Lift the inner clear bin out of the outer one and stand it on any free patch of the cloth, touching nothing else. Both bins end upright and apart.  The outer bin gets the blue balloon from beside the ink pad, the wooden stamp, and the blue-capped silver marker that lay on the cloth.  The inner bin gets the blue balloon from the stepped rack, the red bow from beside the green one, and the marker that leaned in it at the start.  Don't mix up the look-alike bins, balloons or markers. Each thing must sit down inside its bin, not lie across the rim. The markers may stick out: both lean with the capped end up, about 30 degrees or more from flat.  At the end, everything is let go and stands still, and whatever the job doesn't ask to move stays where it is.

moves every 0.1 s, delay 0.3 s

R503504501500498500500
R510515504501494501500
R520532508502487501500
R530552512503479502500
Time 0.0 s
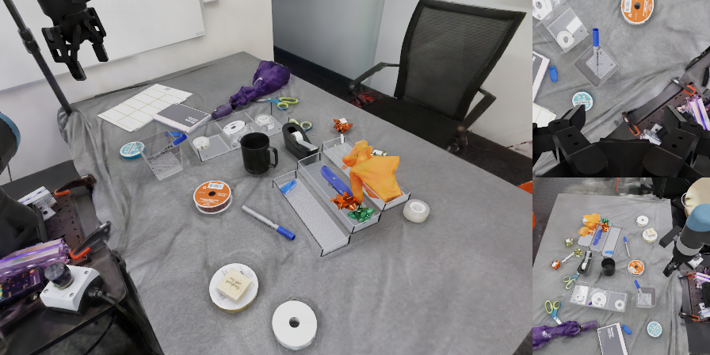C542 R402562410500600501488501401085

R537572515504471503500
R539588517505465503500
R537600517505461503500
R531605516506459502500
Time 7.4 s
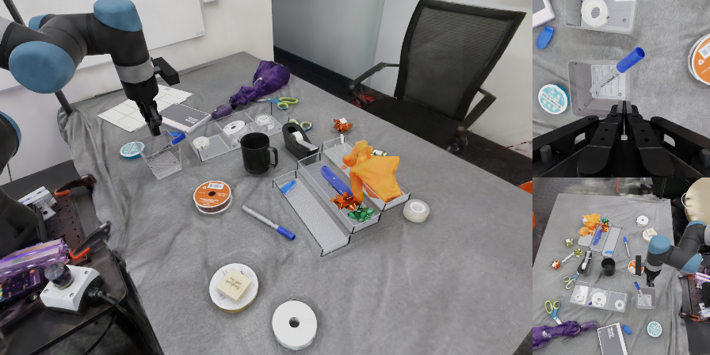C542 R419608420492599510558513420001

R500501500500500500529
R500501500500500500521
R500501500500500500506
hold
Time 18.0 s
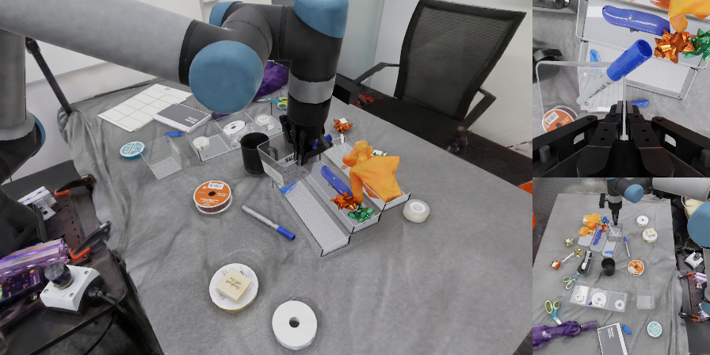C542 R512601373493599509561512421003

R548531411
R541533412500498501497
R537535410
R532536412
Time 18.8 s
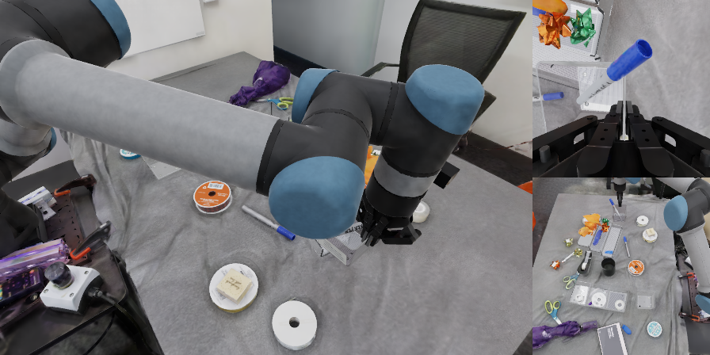C542 R538613330492599509563512423003

R503512482
R501509490
R500507495
R499506497
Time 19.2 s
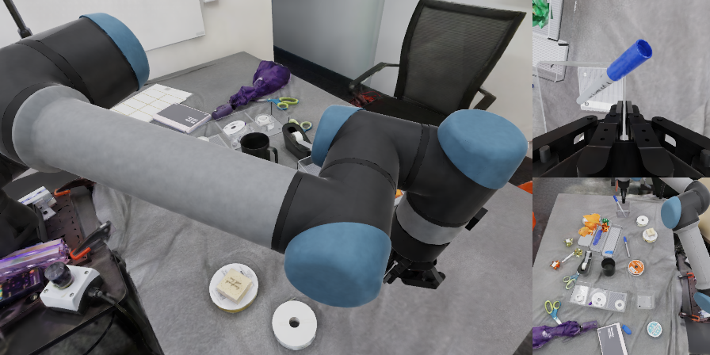C542 R541618317492599509563512423003

R499506499
R499505499
R499504500
R500503500
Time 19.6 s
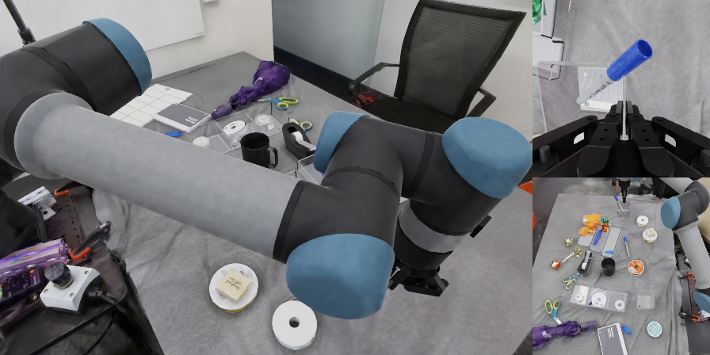C542 R542619316492599509563512423003

hold
hold
hold
hold
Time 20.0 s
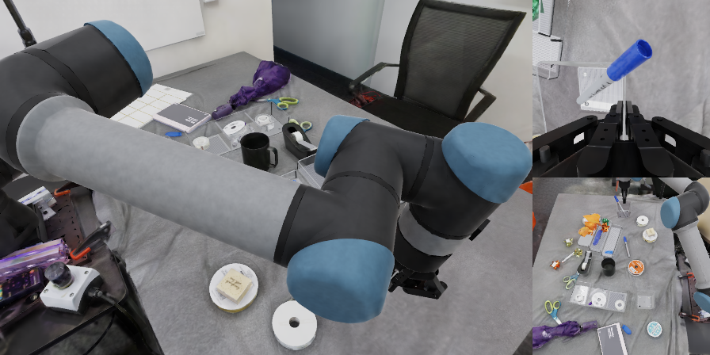C542 R541620316492599509563512423003

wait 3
R500508500
R500527500
R500536500
R500533501
R499525501
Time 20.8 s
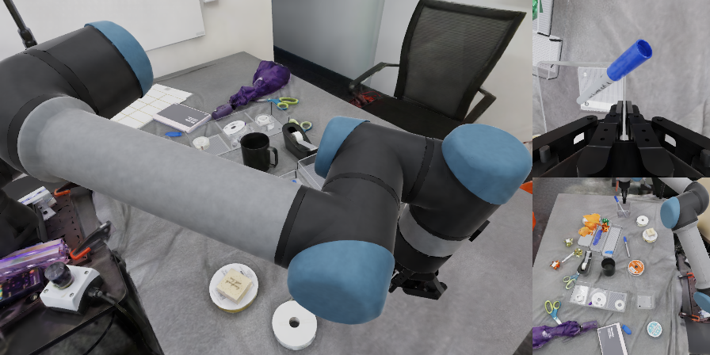C542 R542621316492599509563512423003

R499516501
R499509501
R499506501
R499504501
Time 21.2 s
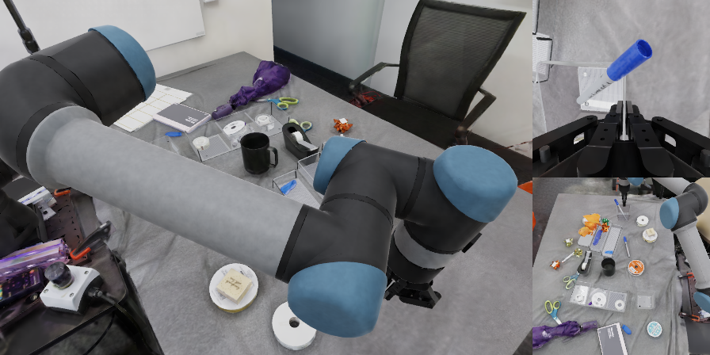C542 R542628315492599509563512423003

R499503501
R499502501
hold
hold
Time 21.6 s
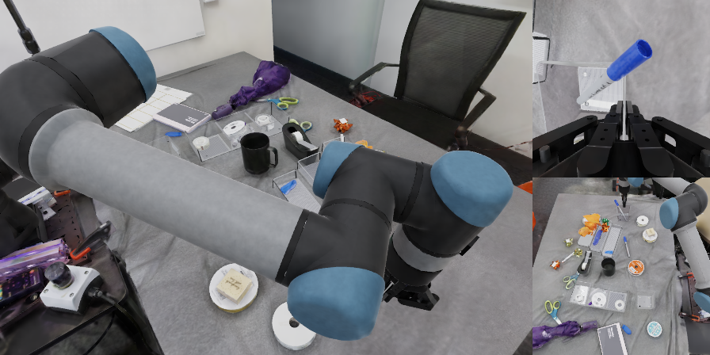C542 R542629316492599509563512423003

hold
R501501500
R501503500
R501503500
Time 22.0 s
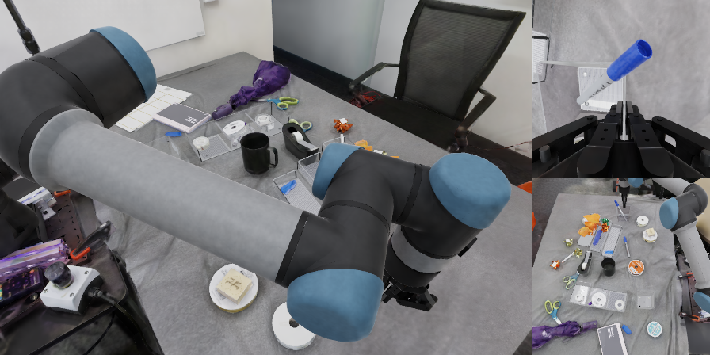C542 R541630316492599509563512423003

R501502500
R501501500500499500517
R500500500500499500517
R498500502501499500533
R496499505500500500533
R494499508500500500540
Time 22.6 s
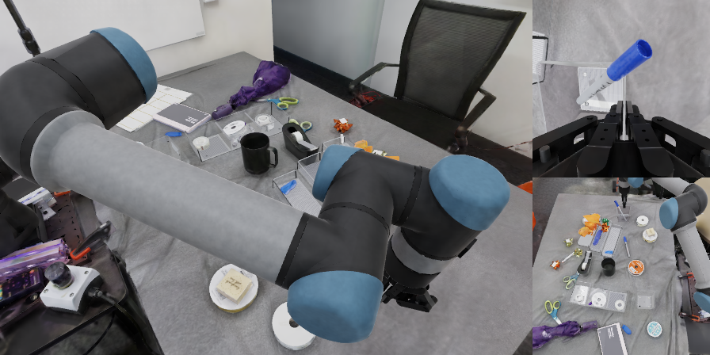C542 R541631316492599509563512423003

R492498510500500500533
R491498512500500499540
R490499513500500499531
R491502513500500499525
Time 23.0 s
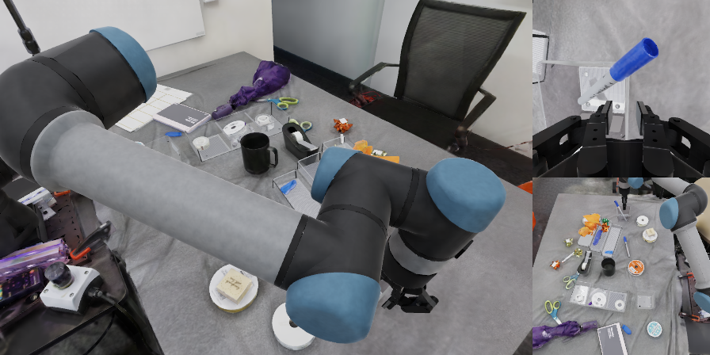C542 R540632316491599510563513424031

R491506512500500499516
R494510510500500499507
R496513508
R497514506
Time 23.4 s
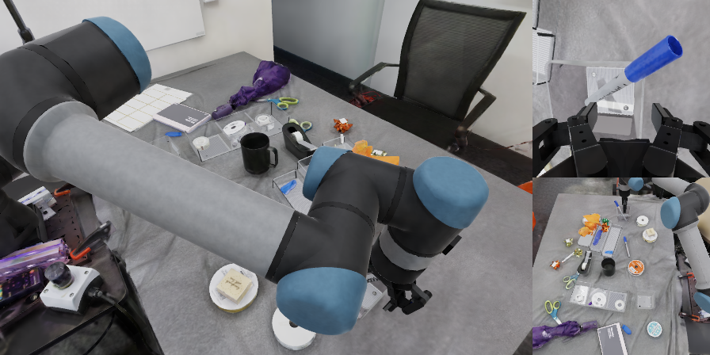C542 R538634319491599510563513424063

R498514504
R501509501500500499490
R503504499500500499490
R504500497500500500478
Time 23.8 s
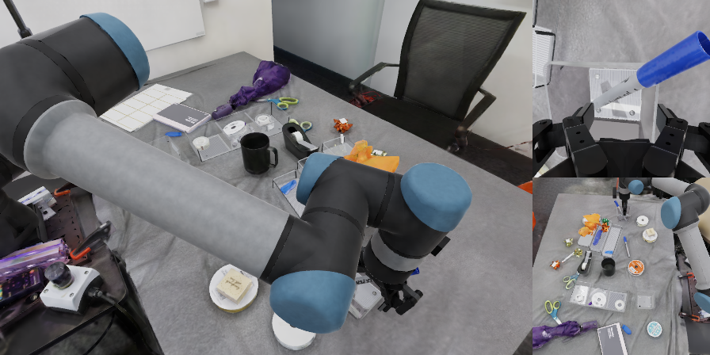C542 R537638321491599510563513424067

R506498495500500500478
R506497493500500500472
R506497492500500500476
R506498491500500500469
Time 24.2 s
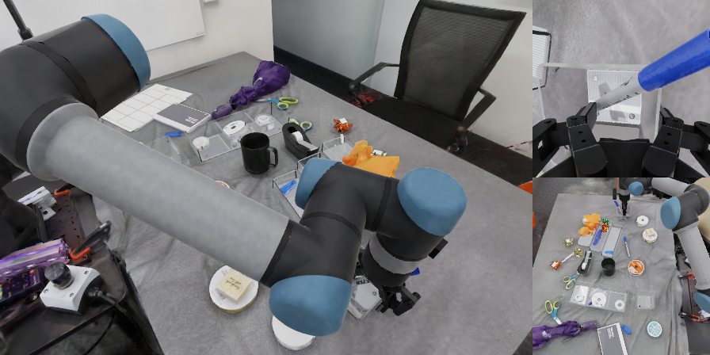C542 R537639321492599510563513424059

R506498490500500500475
R504499492500500500481
R503499494500500500487
R501499495500500500506
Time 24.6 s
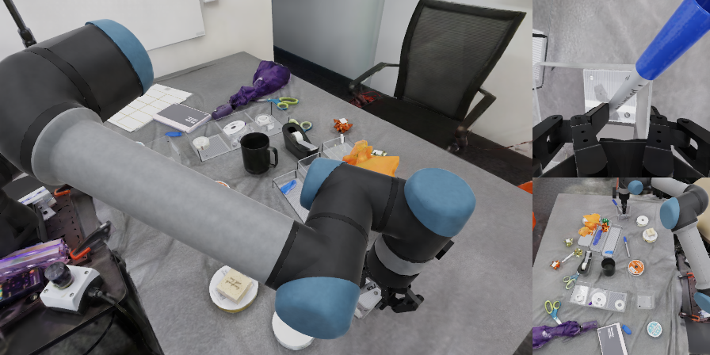C542 R539639320492599510563513424036

R500499497500500500512
R499493497500500500512
R499488497500501500512
R500482497500501500506
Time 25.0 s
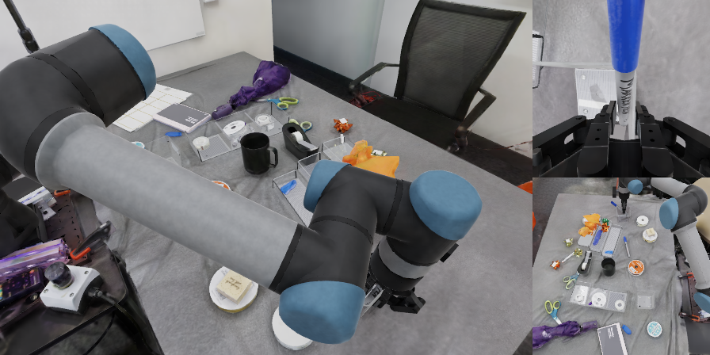C542 R540639319492599510564513424019

R501476496
R502472496
R503469496
R503473496
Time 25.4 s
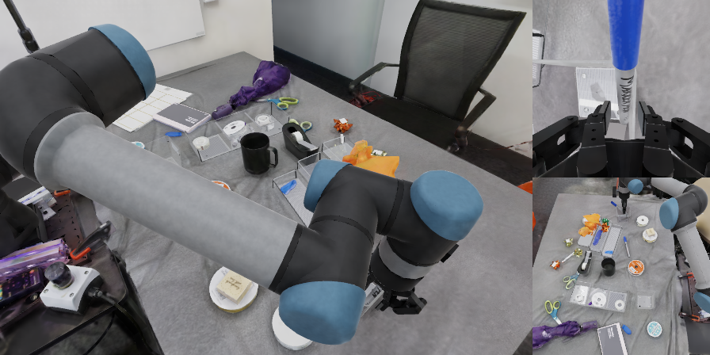C542 R539638319492599510563513424031

R503472496
R503471496
R503469496
R503468496
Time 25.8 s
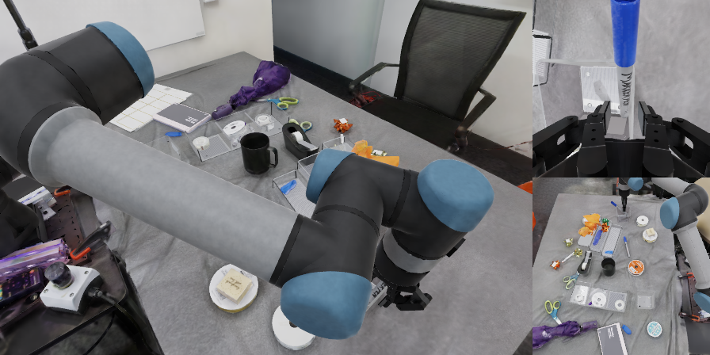C542 R540633318491599510563513424031

R502472496
R501473497
R501473497
R501477498
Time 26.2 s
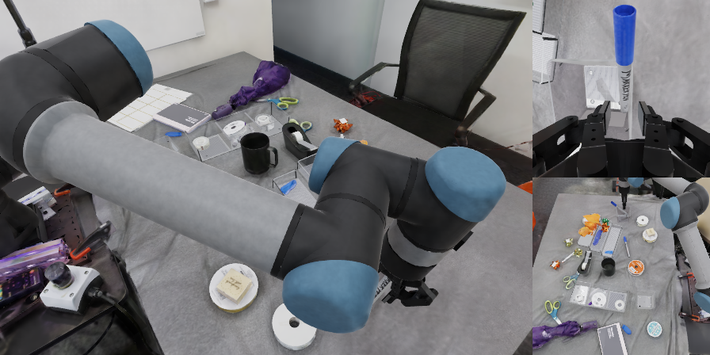C542 R540628318491599510563513424031

R501481498
R501486498
R501489498
R501491498
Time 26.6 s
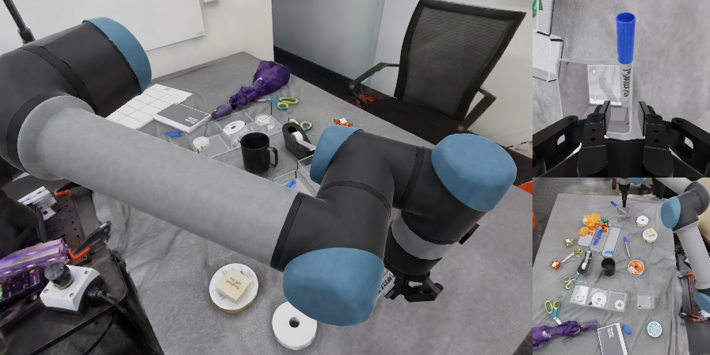C542 R540624317491599510563513424031

R500494498
R500497499
hold
hold
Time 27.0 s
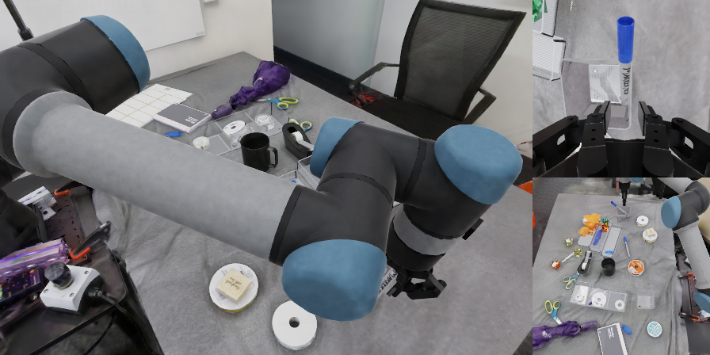C542 R541621317492599510563513423031

R500503500
R500503501
R500503501
R500503501
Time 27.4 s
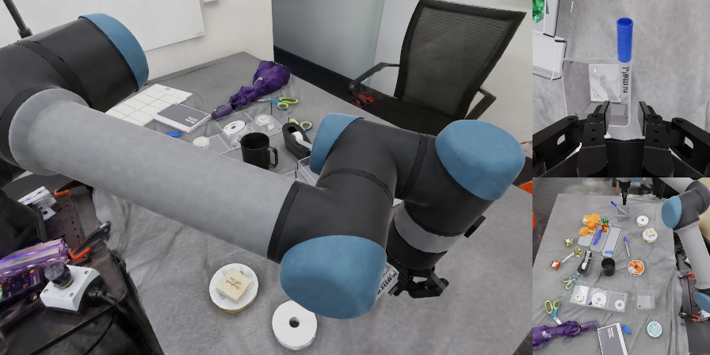C542 R541620317492599510563512423031

R500503501
R500503501
R500503501
R499502507
R498502524499501501500
R494501549499504501500
R489498579498506500500
R480496607498509499500
R468495630498511499500
R471495606498509499500
R459495616498510499500
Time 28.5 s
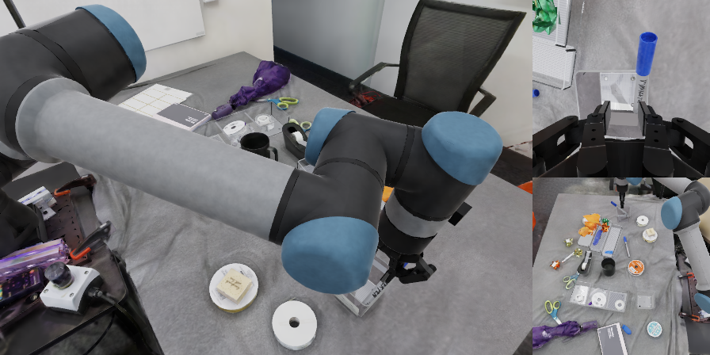C542 R539622327492599509561513422031

R447496621498510498500
R455496596499508498500
R444497602499509498500
R436499600499509498500
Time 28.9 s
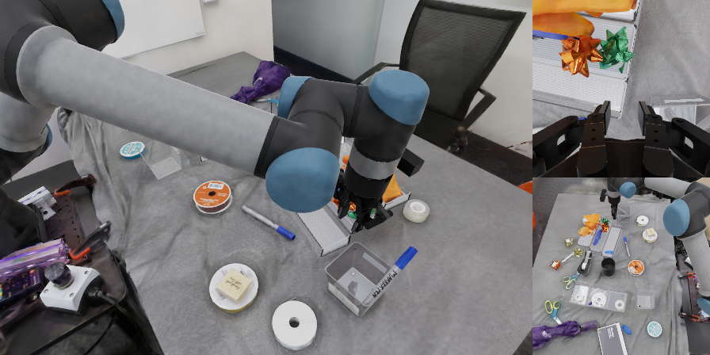C542 R532622354493599508554511417031

R430500598499509499500
R431500588500509499500
R444499568500507499500
R461498546500505499500
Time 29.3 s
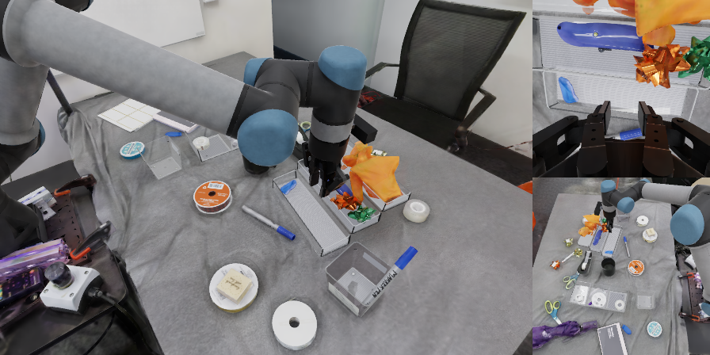C542 R519622379494600508548510413031

R477497527
R488496515
R494496508
R498496504
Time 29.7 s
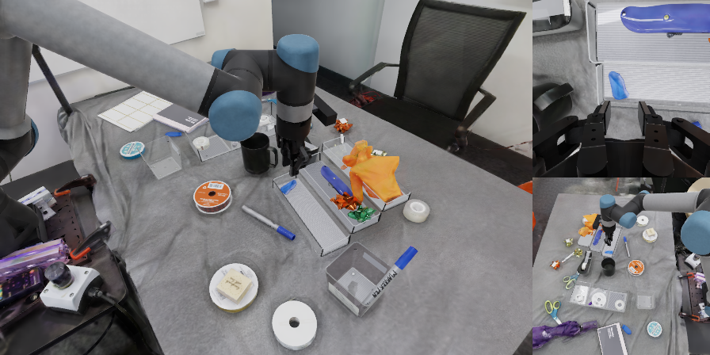C542 R505623396495600508542509410031

R499496502
R501497501
R501498500
hold
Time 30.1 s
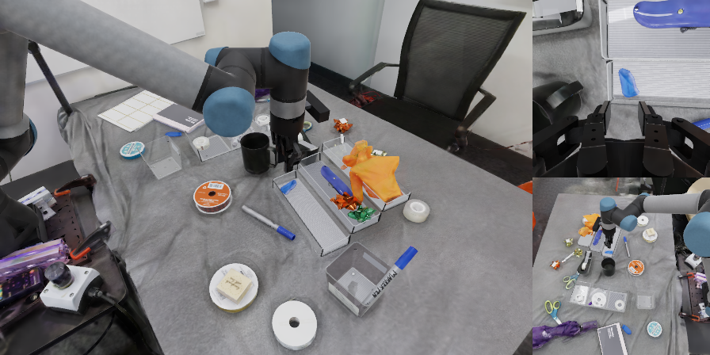C542 R503623399496600508541509409031

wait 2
R501512509502500501500
R501534526504500502500
R499546536505500503500
R499542532505500502500
R499532523503500502500
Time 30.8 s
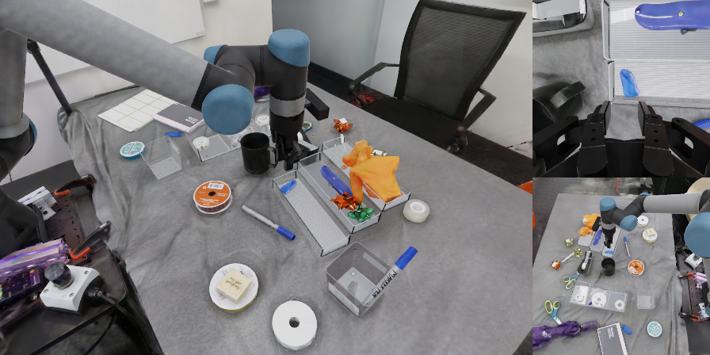C542 R503622400496600508541509409031

R499521513
R498513507
R499509503
R499507502
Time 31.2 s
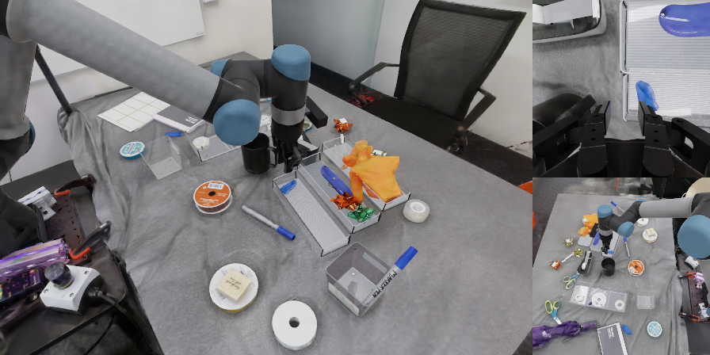C542 R503631407495599512541513410031

R499505501
R499503500
R500502500
hold
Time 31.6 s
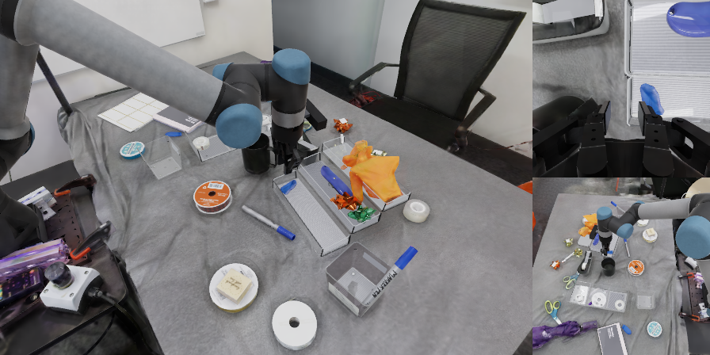C542 R503633408494599512541514410031

hold
hold
hold
hold
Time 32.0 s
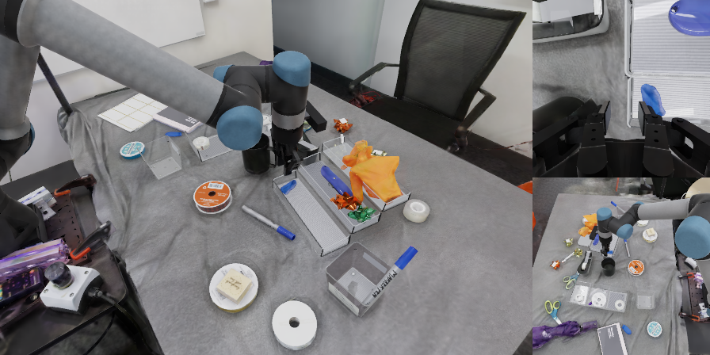C542 R503634408494599512541514410031

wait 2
R501500490499500499500
R502502473496500498500
R503503464495500497500
R502502467495500498500
R502501475497500498500
R501499484
R500499491
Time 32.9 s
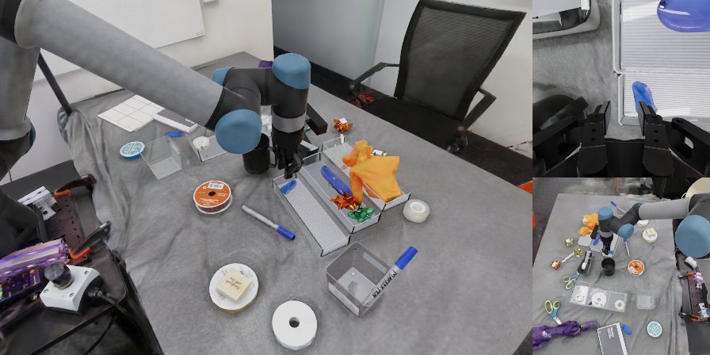C542 R503634404495599510541511410031

R500498494
R500498496
R500498497
R500498498
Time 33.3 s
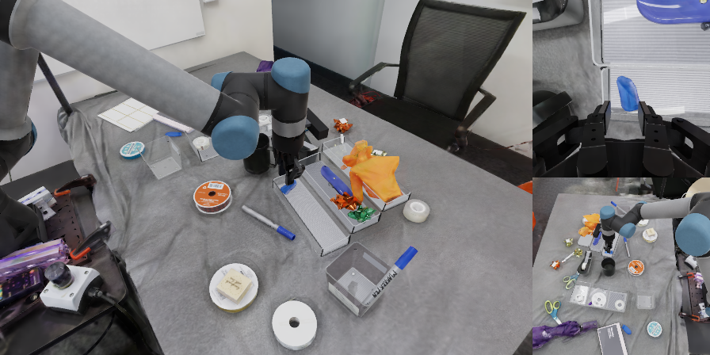C542 R503635400496600508541509409031

hold
hold
hold
hold
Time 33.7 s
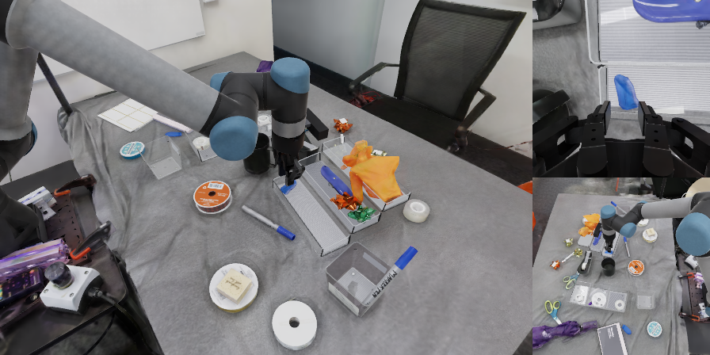C542 R503635399496600508541509409031

hold
R500500510497500499500
R498499528493500497500
R498498537491501496500
R498498534492500496500
R499499525494500497500
R499500516497500499500
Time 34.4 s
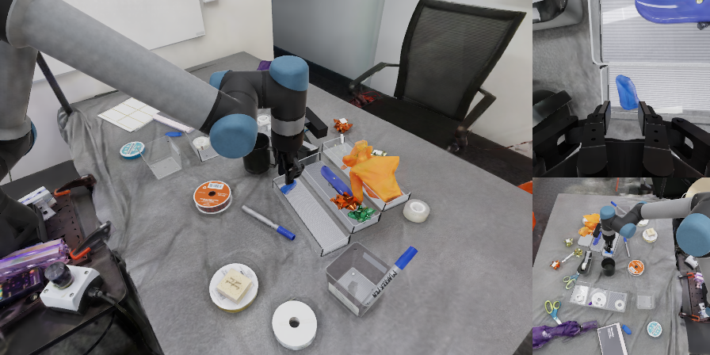C542 R503634401497600506541507409031

R500501509
R500502505
R500502504
R499503503
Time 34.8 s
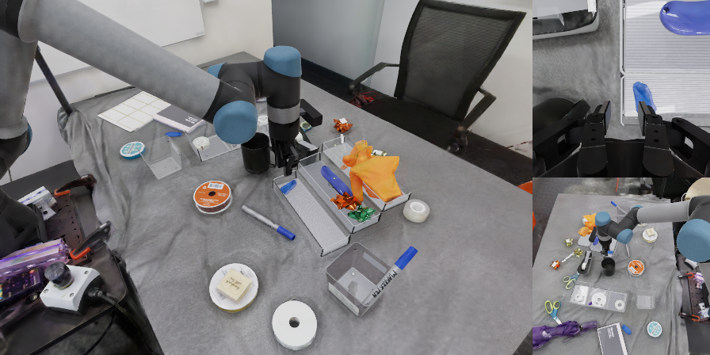C542 R503633407500600500541501409031

R499503502
R499503501
R499502500
hold
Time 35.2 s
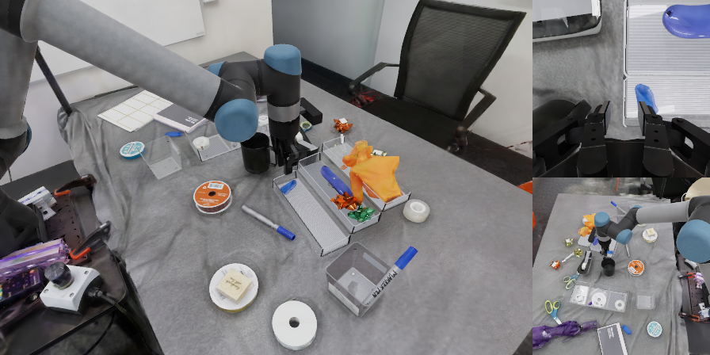C542 R503633408500600500541500409031

hold
hold
hold
R500500499504500501500
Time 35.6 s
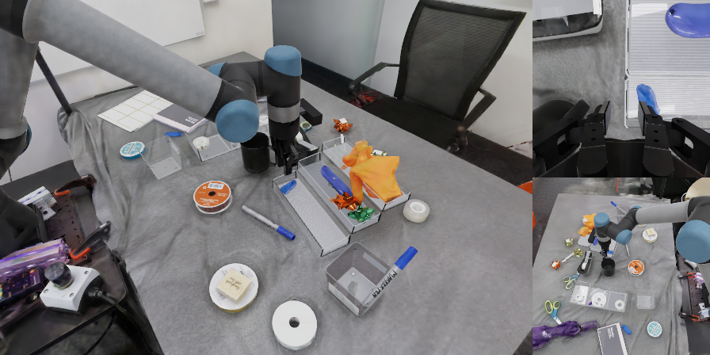C542 R503634409499600500541501409031

R499499499511500505500
R499498499514500506500
R500497499512500505500
R501497498509500504500
R501498498505500502500
R501498498
R502499498
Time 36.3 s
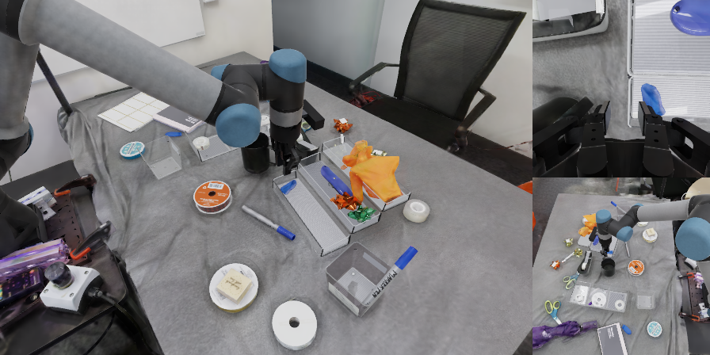C542 R502634409495599509541511409031

R502499498
R502499498
R501499498
hold
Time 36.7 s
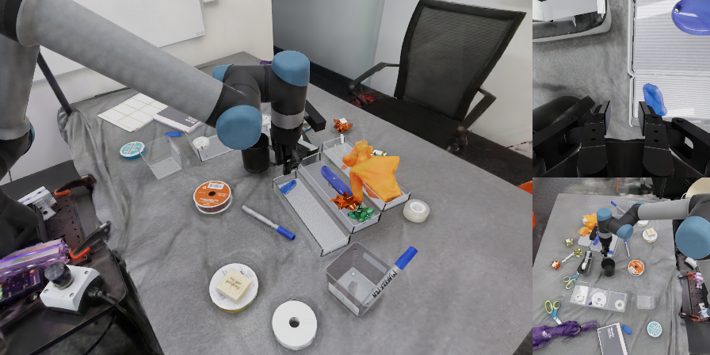C542 R502634409494599513541514410031

hold
hold
hold
hold
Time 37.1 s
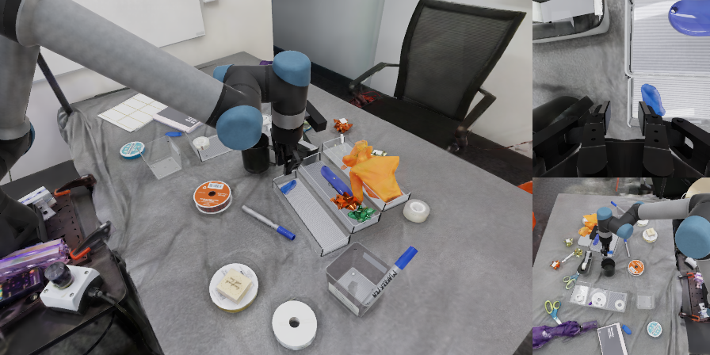C542 R503633408494599513541514410031

R501501501496500498486
R503502501493500496486
R504503502489500495486
R504504503487500494490
R505508504490500495490
R505512505493500497500
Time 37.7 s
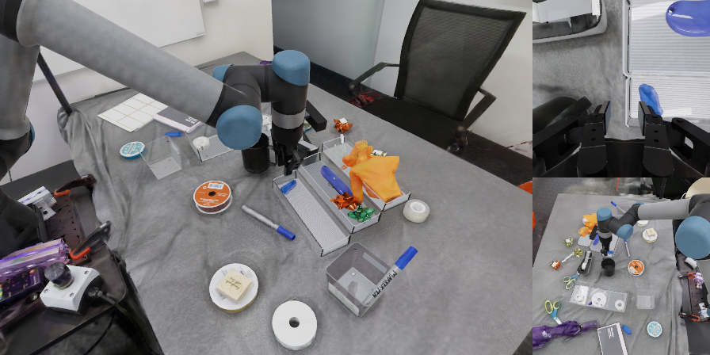C542 R503633408495599510541511409028

R504516505496500498500
R502518504
R501521505
R499522506
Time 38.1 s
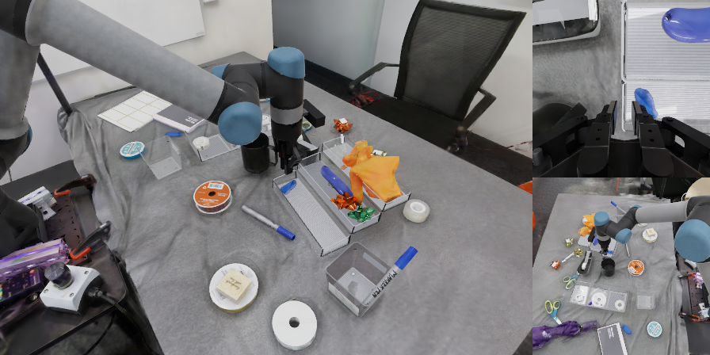C542 R504635408499600501541502409017

R498520506
R498516505
R498513504
R498509503
